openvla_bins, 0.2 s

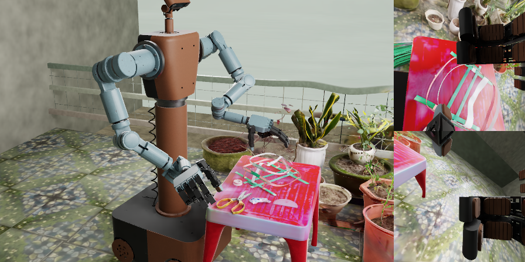R 58 236 1428, 68 71 14, 25 -42 87, 145, tips -79 -43 124, -125 -204 92, -101 -217 86, -14 -82 62, 5 -92 53. L 332 72 1987, -4 90 43, 100 2 6, 146, tips -81 47 121, -118 210 87, -92 221 83, -12 82 61, 8 91 52. Base. Camera 902, 0 -94 -34

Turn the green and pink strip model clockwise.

130 126 136 125 118 131 254 128 128 128 128 128 128 128 128 128 128 128 128 128 128 128 128 130 128 129 128 127 177 131 139 124 143 100 147 142 100 148 128 128 128 128 128 128 128 128 128
